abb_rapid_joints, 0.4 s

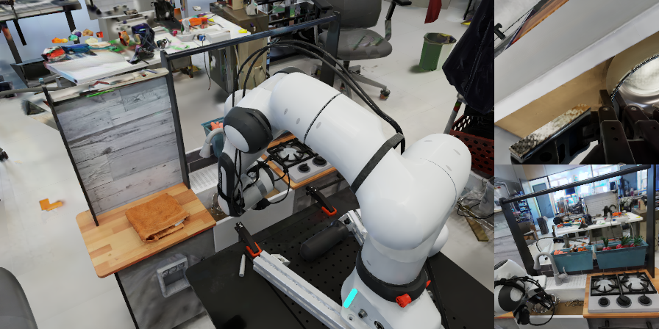R joints 19 75 -16 -98 8 185 40, 620 -20 68, 26 -20 -94, 55 83 -3, 7. Camera -240 464 1072, 66 -39 -64, -51 -86 0
MoveAbsJ [18.6,74.9,-16.2,-98.5,8.4,184.9,40.4], vmax, fine, tool0;
g_MoveTo 7.3;

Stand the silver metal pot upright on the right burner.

MoveAbsJ [12.8,57.1,-12.5,-112.7,6.7,180.1,35.8], vmax, fine, tool0;
g_MoveTo 0.3;
